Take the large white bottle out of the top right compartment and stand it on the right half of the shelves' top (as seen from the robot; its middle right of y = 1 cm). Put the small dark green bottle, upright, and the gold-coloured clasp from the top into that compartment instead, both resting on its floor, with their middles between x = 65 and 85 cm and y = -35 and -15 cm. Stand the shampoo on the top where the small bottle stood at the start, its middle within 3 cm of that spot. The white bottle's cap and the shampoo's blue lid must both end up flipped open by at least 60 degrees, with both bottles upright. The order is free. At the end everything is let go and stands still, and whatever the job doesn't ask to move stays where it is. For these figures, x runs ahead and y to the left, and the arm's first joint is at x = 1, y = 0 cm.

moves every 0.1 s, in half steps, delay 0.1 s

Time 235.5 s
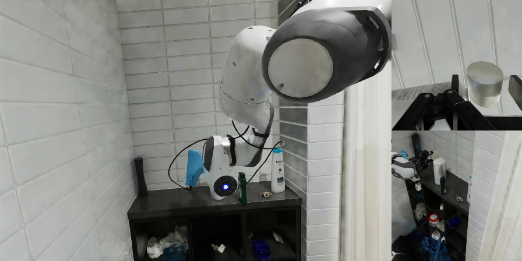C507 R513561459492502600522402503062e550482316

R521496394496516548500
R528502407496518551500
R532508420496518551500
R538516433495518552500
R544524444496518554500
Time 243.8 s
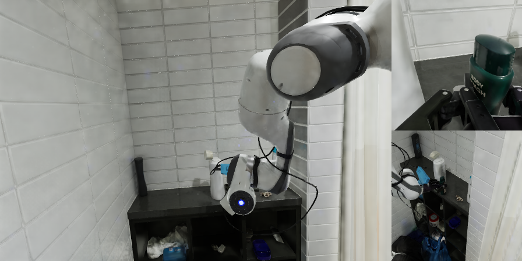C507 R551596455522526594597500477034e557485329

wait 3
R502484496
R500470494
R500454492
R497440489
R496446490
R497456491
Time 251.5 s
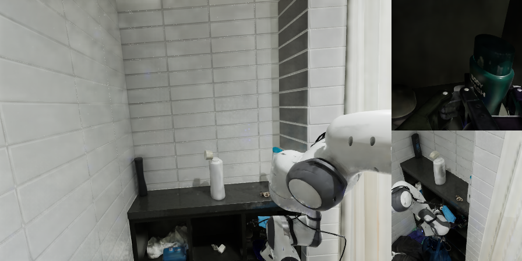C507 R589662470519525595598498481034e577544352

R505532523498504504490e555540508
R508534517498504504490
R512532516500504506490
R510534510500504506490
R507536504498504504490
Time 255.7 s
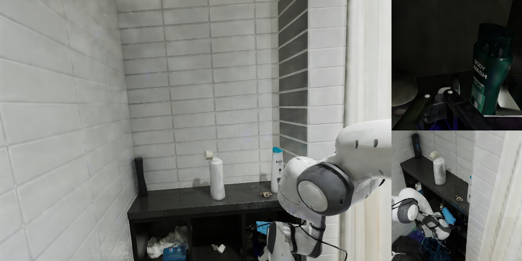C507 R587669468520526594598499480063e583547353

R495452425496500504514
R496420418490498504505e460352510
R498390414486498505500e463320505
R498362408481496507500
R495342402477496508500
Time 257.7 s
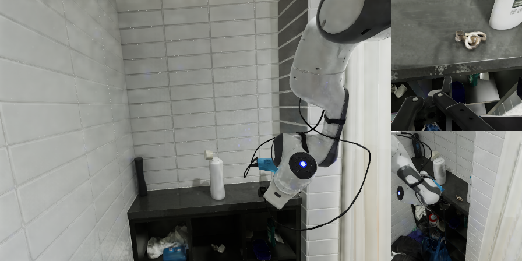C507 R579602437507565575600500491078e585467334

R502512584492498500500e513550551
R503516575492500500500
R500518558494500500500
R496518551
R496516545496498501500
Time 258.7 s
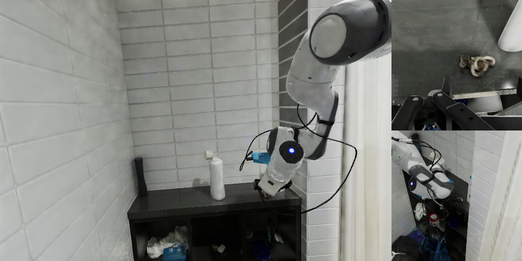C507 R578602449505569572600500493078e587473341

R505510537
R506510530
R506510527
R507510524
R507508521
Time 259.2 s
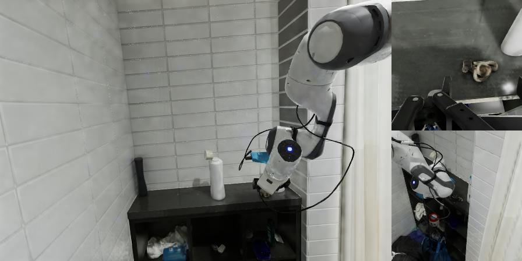C507 R578603451505570571600500493078e587475342

R507508519
R505506514
R501504507
hold
hold
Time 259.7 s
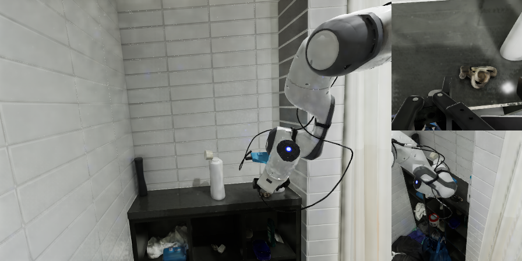C507 R579604454505570571600500493078e587478344

R497496497
R497496497
R500496497
R500496497
R500496497
R500496497
R500496497
R500496497
R501510510
R502520520500498500500
R502522523
R504530530
R504536530
R501532527
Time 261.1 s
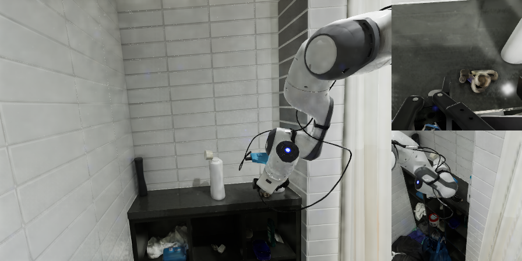C507 R579606456506570571600500493078e587480345

R499532525
R497530523
R497530523
R497526520
R497526520
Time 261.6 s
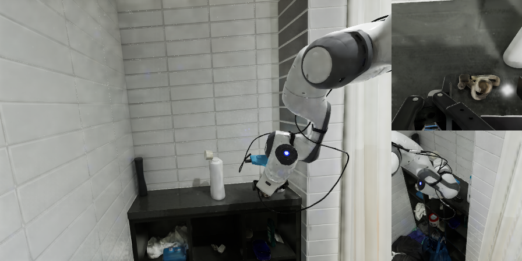C507 R580609459506570571600499493078e587483348

R497526520
R497526520
R497524517
R497522514
R496518510
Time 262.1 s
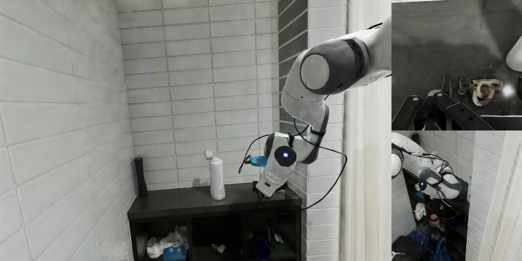C507 R580610461506570571600499493078e587486349

R497516508
R497514506
R497514506
R500512506
R500510506
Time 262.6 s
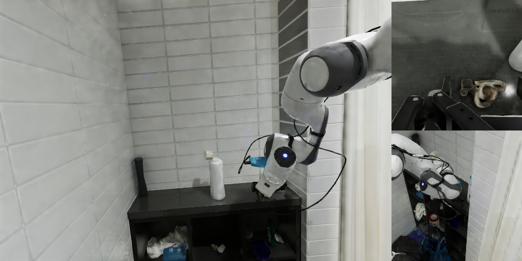C507 R579612462505570571600500493078e587487350

R500506503
hold
hold
R499496499
hold
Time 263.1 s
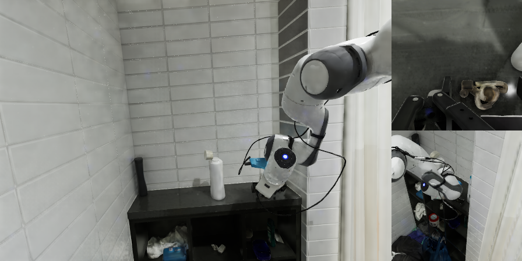C507 R579613462504571571600500494078e588488351

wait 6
R500498497499500499460
R500498497499500499460
R501498499500500500460
R503496500500500500460
R503496500500500500460
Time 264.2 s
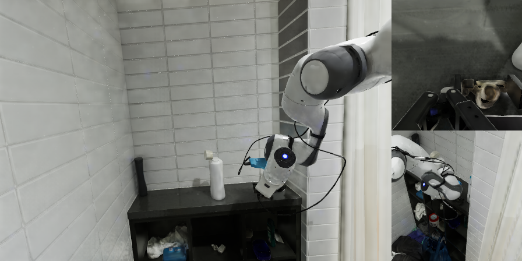C507 R579613462504571570600500494049e588488351

R503496500500500500460
R500498500500500500460
R500498500500500500460
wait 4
R499478493
R497456486
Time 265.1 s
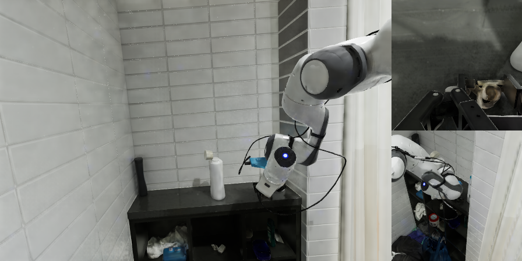C507 R579612462504571570600500494049e588487350

R498450458501502501490
R497454428503506503490
R500468425503506503490
R502480412506508503490
R501488405507510504490
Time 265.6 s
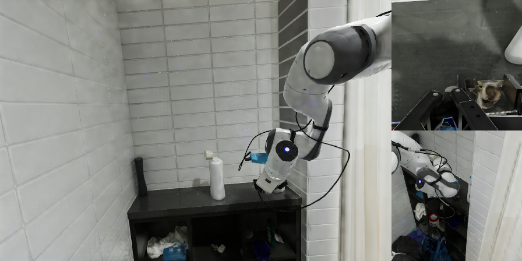C507 R579606454505572570600501493049e587479345

R500492395508510506490
R498492411507508504490e522440459
R498490411508508506490e525440457
R499486409508508506490
R504488402508510509490
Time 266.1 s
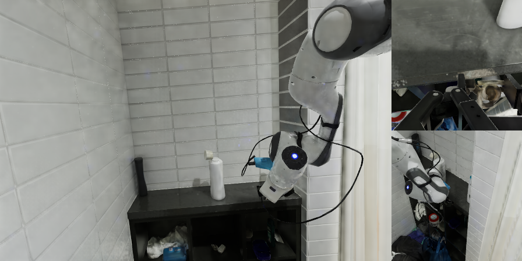C507 R578607438506571570599503488049e588470338

R505486424508508506490
R505496424508508506490
R505508424508508506490
R504512432508508506490
R504534441508506506490
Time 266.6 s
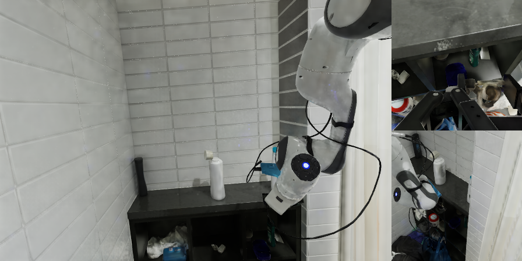C507 R579609423508570570598506483049e589465334

R507550452510506507490
R505550465508504506490
R506568480508504506490
R509584495507504504490e504554554
R508598503507504504490e507570565
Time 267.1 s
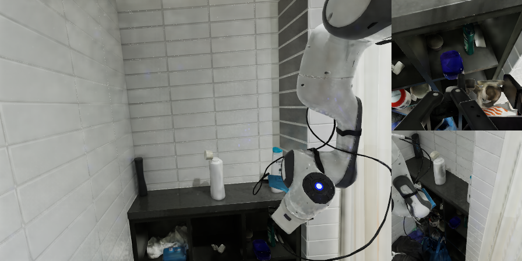C507 R581618415509568572598508480049e588468336

R507584507504504504490
R507588513503502506490
R504592518504502507490
R502600520505502509490
R500588517504502507490
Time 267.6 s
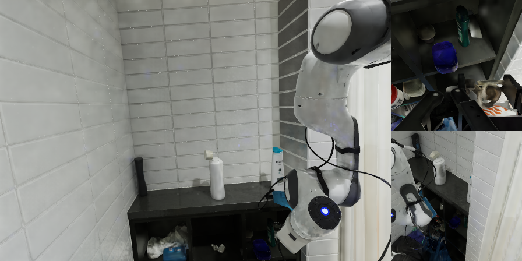C507 R584632414510568573597508479049e588477344

R498596516504504507490
R500600517504504507490
R500608517505504509490
R500592514504502507490
R501598513504502507490
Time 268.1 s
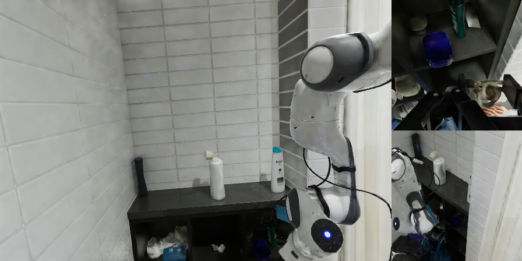C507 R587647414511568573597509477049e586490351

R503600514504504507490
R503608514505504509490
R500594514505504509490
R500598520504504510490
R501600527504504510490
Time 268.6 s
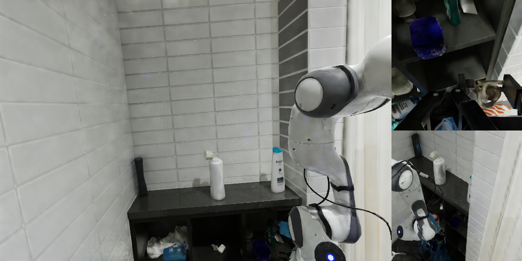C507 R589662415511567573597510476049e586503356

R501596533504504510490
R503592550505504509490e512602519
R506590564505504509490e512604513
R502572557503504509490
R501558562501504507490
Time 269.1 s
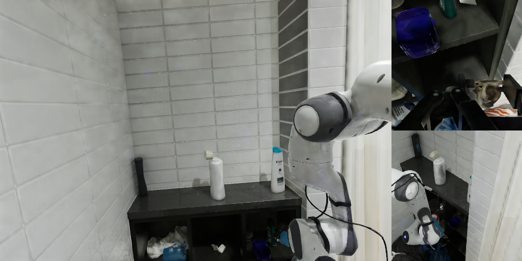C507 R591674422511566575596512475049e588516358

R501546562500504508490
R503536561501504507490
R506530555500504506490e507550502
R506528547e503546500
R503526535
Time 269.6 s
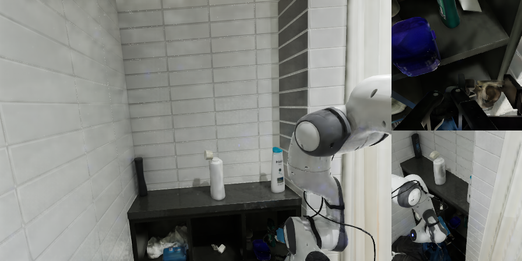C507 R592677433511565575596513474049e589523359

R499526528
R497526523
R497524520
R498524518
R500522517
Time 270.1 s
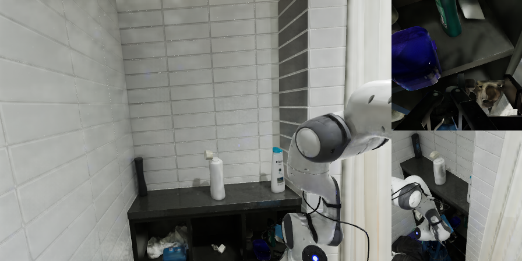C507 R592677438511565575596514474049e589526359

R501522513e490530496
R501520507e490526496
R500520503
R497520500500504506490
R497520497500504506490
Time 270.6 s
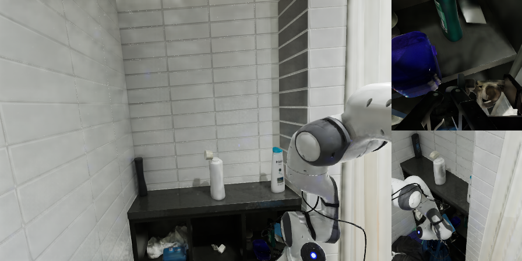C507 R592677440510566575596514475049e589528359

R499520496500504506490
R499518496
R499514499
R499506501
hold
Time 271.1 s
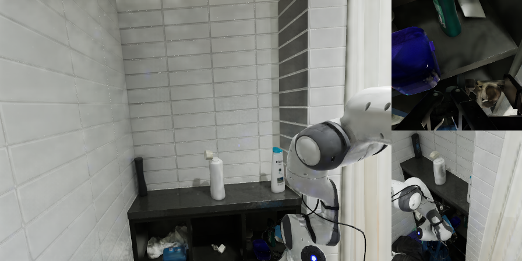C507 R592680439510566575595516473049e588530358

R499496501
R500496500
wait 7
R501498510
R504500521
R505500534
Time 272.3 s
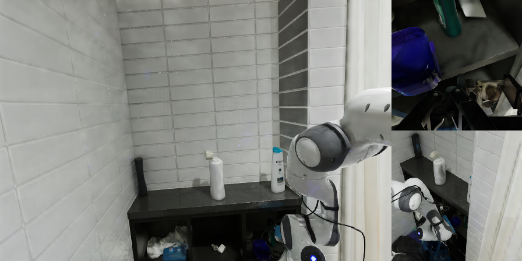C507 R592680440510566575595516473049e588531358

R506504544
R507508548
R509516547
R512520547
R514524547
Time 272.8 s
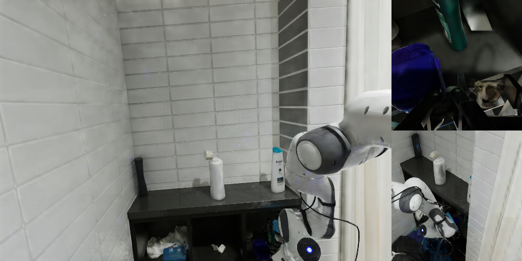C507 R592678447509566575595517473049e590533358

R516524548
R516522548
R513520537
R513522534
R512522530
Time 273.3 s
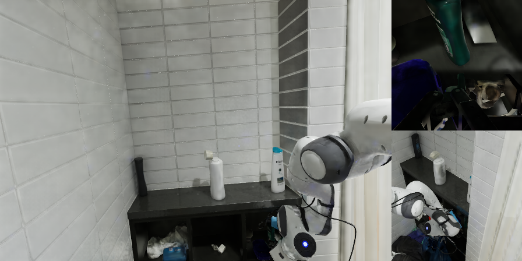C507 R593680454509566575595517473049e592538358

R512520527
R512520524
R512520524
R514518523
R514520523
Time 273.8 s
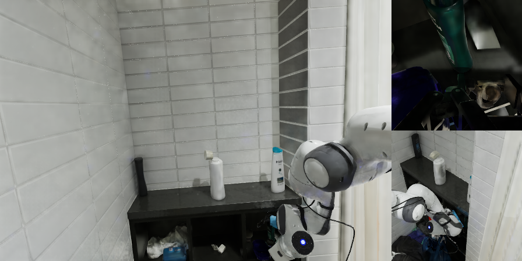C507 R593681457509566575595517473049e594543358

R515520524
R515518522
R515516516
R512516510
R513514507
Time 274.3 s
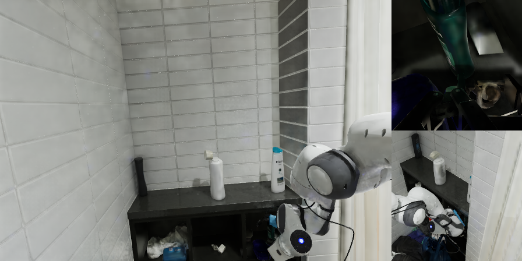C507 R594682460509566575595517473049e595546357

R511512506
R513510505
R513510505
R510508502
R504504502
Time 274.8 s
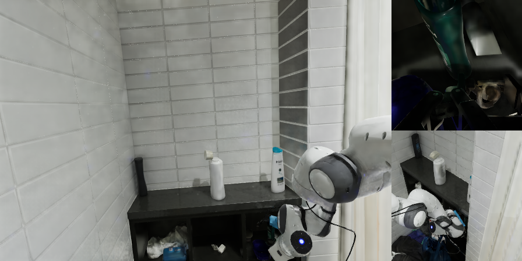C507 R596683461510566575595516473049e596548356

hold
R494498500
R493498498
R496498498
hold
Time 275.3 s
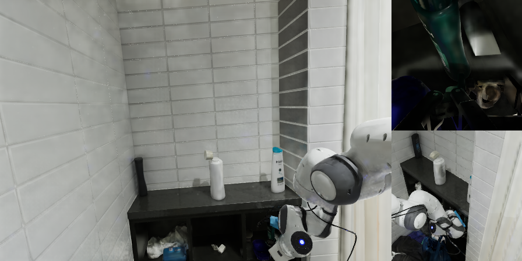C507 R595684461510566575595516473049e597549356

hold
hold
hold
R501498499499500499514
R501498499499500499512
R501498499500500500512
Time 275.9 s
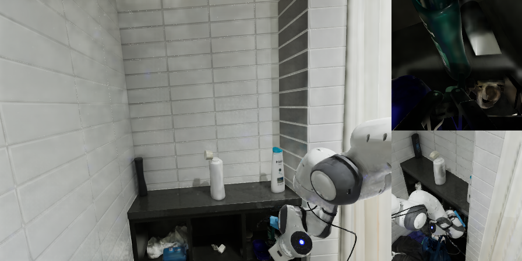C507 R595684461510566575595516473054e597549356

R501498499500500500507
hold
hold
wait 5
R498488483
R495476469
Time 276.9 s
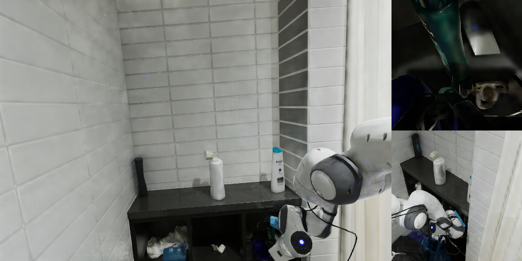C507 R596684460510566574595515473061e596547357

R489472442
R482468420
R480472433
R480466427
R486460428504500499500
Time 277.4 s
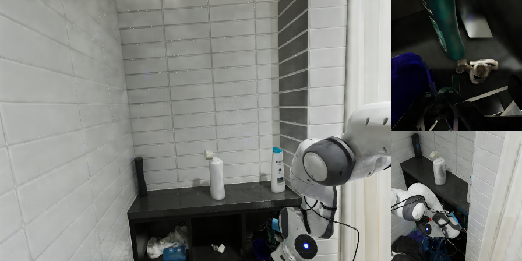C507 R594681450510567573595515473061e592536358

R490436432509502497524
R493414440513500496524
R495376460516500493522
R498344477520500492512
R503322492521500491500
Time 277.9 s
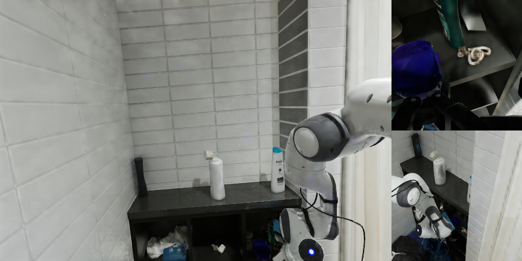C507 R592669440512563577596513474085e586520357

R510310496523502489500
R511358497519504493500
R513360496520504492500
R514356500521504491500
R514342503524502488500
